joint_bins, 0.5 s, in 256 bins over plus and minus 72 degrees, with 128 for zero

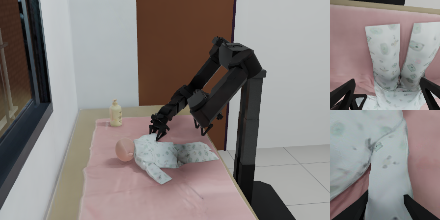R joints -33 13 66 -84 -34 -9 42, 449 70 39, 49 53 -69, 76 -65 4, 42. L joints 57 -36 -96 128 40 -78 -88, 207 152 113, 21 3 -98, -11 99 1, 99. Camera 583 1779 832, -11 -93 -34, -99 11 0

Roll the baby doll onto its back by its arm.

106 116 135 130 123 121 188 71 128 128 128 128 128 128 128 253
